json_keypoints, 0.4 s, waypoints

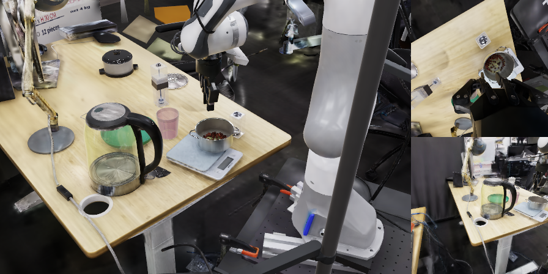R 433 -200 147, 0 0 -100, -71 71 0, 39. Camera -153 853 905, 40 -70 -59, -87 -49 -1
{"arm": {"points": [433.0, -200.6, 267.4, 454.3, -221.4, 147.4, 412.2, -179.4, 147.4]}}

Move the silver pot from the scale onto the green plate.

{"arm": {"points": [439.5, -219.2, 248.1, 461.5, -240.3, 128.1, 418.8, -197.7, 128.0]}}
